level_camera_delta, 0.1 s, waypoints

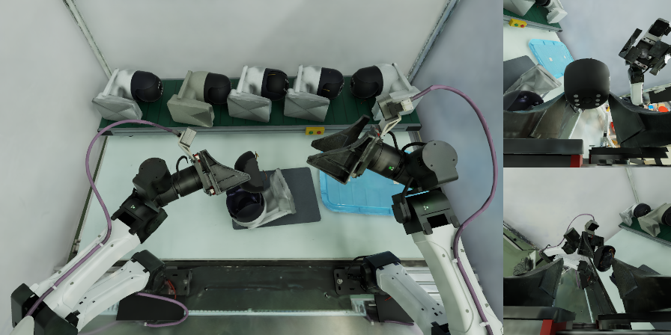R 118 521 345, -90 -17 39, 24 57 79, 86. L -43 650 361, 89 2 46, 26 -84 -47, 73. Camera 951, -2 86 51, 100 2 0

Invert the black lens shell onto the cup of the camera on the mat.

R527469508528513495501 L499515497510517535459
